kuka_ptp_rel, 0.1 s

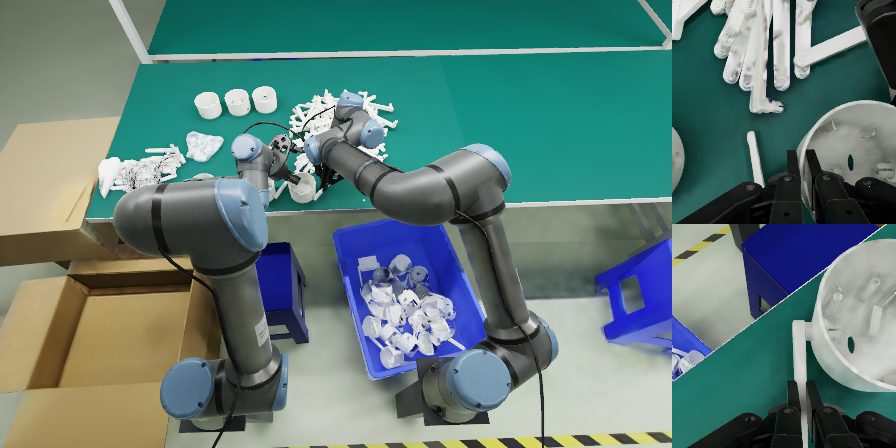R joints -62 -139 -67 -77 116 242, 642 21 28, -38 30 -88, 61 79 1, 7. L joints -86 -119 -109 -22 72 34, 659 126 52, 34 -30 -89, -58 -81 5, 7. Camera -91 -3 1043, 50 -1 -87, -3 -100 0

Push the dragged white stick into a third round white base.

R: GRIP(2.1)
L: GRIP(2.2)
